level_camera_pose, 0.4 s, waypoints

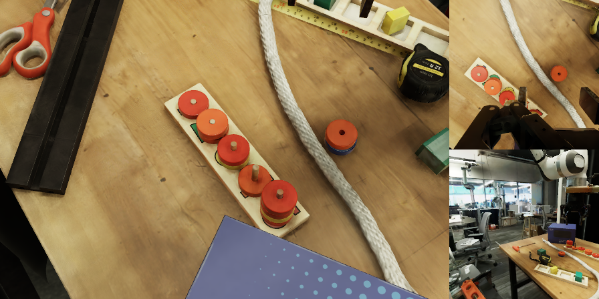R 96 373 352, 2 100 5, 98 -1 -22, 57. Camera 571, 0 88 47, 100 0 0
R524593338502600505598499478057

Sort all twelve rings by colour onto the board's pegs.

R504613326500600501600500507057
